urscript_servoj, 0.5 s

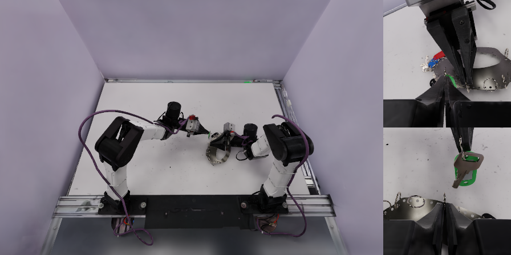R joints 9 110 26 60 -69 -20, 285 -99 46, 16 98 -14, 99 -17 -4, 2. L joints -33 114 60 33 67 36, 307 -65 120, -19 -97 -15, -93 22 -29, 2. Camera -110 11 854, 52 -1 -86, -1 -100 0
servoj([0.1648, 1.9228, 0.4610, 1.0386, -1.2106, -0.3557]) # right
rq_move(250) # right
servoj([-0.5683, 1.9852, 1.0468, 0.5809, 1.1639, 0.6319]) # left
rq_move(249) # left

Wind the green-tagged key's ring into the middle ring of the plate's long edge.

servoj([0.1624, 1.9180, 0.4671, 1.0530, -1.2228, -0.3579]) # right
rq_move(255) # right
servoj([-0.5714, 2.0657, 1.0146, 0.4686, 1.0363, 0.6400]) # left
rq_move(255) # left
